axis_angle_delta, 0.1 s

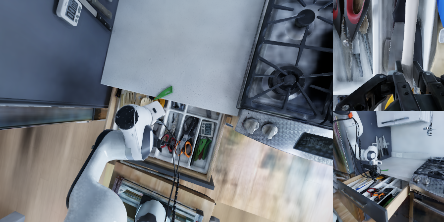R 469 146 -59, -10 2 -100, -8 100 2, 20. Camera 580 -33 663, -7 18 -98, 31 -93 -19

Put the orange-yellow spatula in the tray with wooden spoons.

position: 0.5 -0.2 -1.7; rotation: -0.33 -0.94 0.00 4.0; gripper: 0.0
